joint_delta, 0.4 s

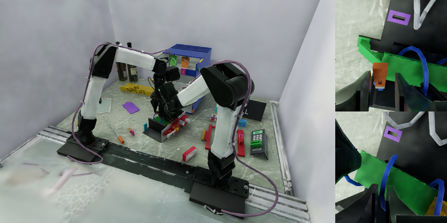R joints 56 93 45 4 17 57, 242 19 71, 63 41 -66, 4 -87 -49, 5. L joints -42 115 92 -63 -7 -38, 277 62 80, 12 4 -99, -6 -100 -5, 21. Camera -447 -266 627, 77 29 -58, 35 -94 0

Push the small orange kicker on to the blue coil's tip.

R500501500497495499495 L498503497507485498499
